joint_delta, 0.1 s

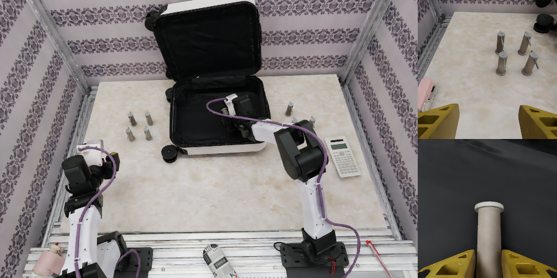R joints 23 126 80 5 -1 -1, 521 -70 42, 68 32 -66, 42 -91 0, 20. L joints 21 47 23 -3 16 7, 296 355 160, 89 2 -45, 2 -100 0, 46. Camera -174 -15 977, 54 3 -84, -2 -100 -4

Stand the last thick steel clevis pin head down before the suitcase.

R500480529465500500480 L500500500500500500501
